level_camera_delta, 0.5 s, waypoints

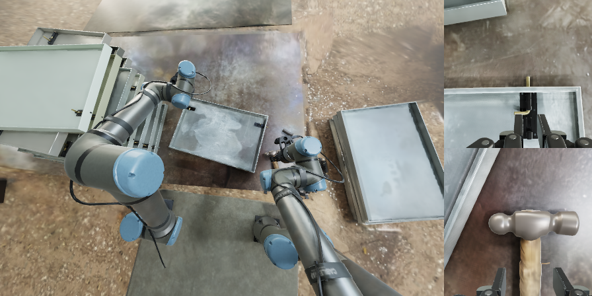R 283 762 93, 0 100 -1, 98 0 20, 50. L -283 739 483, -34 93 11, 30 -1 96, 17. Camera 836, -6 98 21, 100 6 0

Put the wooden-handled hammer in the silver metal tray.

R502517499501500499499 L500500500500500500501
